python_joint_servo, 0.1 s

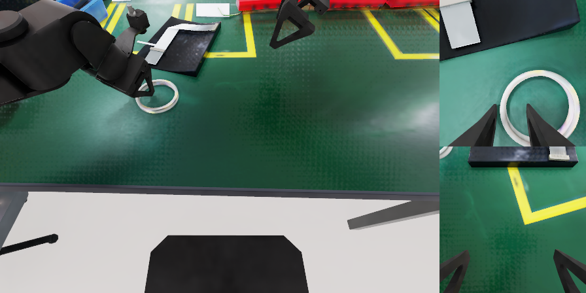R joints -87 34 85 -79 -89 30 67, 631 -95 93, 11 42 -90, 96 -27 0, 100. L joints 69 -53 -79 118 76 35 -67, 540 193 16, 35 -20 -92, -49 -87 0, 35. Torso joints 140. Base. Camera 220 27 321, 50 0 -87, 0 -100 0
right.servo_j([-1.514, 0.599, 1.477, -1.381, -1.547, 0.524, 1.178])
right.gripper.move(0.100)
left.servo_j([1.202, -0.920, -1.376, 2.063, 1.320, 0.607, -1.177])
left.gripper.move(0.035)
torso.move(0.140)
base.move(0.000, 0.000, 0.000)

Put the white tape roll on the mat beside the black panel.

left.servo_j([1.237, -0.923, -1.360, 2.070, 1.355, 0.591, -1.220])
left.gripper.move(0.036)
